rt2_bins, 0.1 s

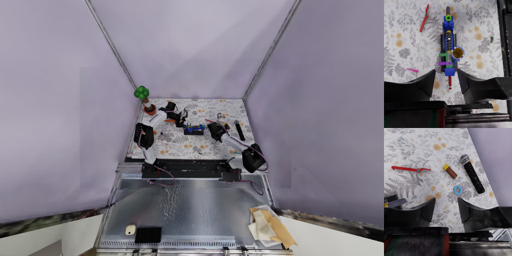R 299 -255 113, 71 -47 -52, -38 -89 26, 65. L 355 64 134, 0 -81 -59, -100 1 -1, 60. Camera -175 -4 972, 50 0 -87, 1 -100 0

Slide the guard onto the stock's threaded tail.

0 127 121 126 136 126 117 48 128 128 128 128 128 128 80
